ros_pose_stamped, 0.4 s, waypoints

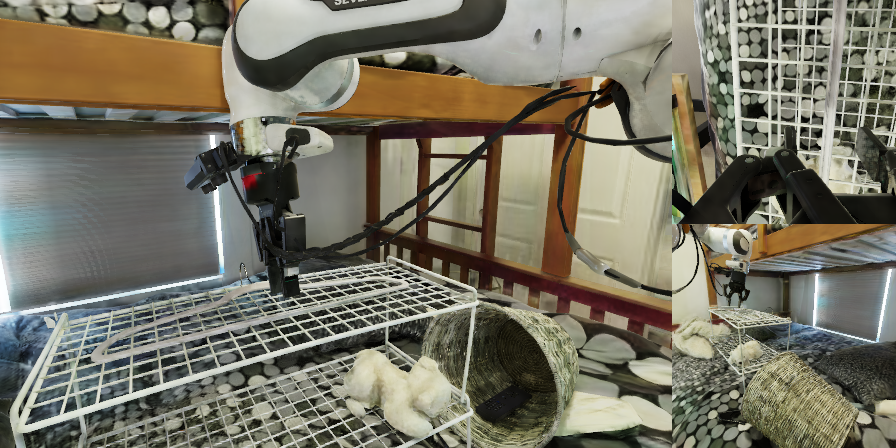R 527 341 404, -25 1 -97, 97 -3 -25, 49. Camera 82 521 593, 84 -50 -21, -51 -86 -1
pose: {position: {x: 0.5270, y: 0.3409, z: 0.4043}, orientation: {x: -0.712, y: -0.691, z: 0.086, w: 0.090}}
gripper: {position: 0.0486}

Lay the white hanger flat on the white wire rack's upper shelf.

pose: {position: {x: 0.5002, y: 0.3437, z: 0.4590}, orientation: {x: -0.721, y: -0.692, z: 0.021, w: 0.024}}
gripper: {position: 0.0483}
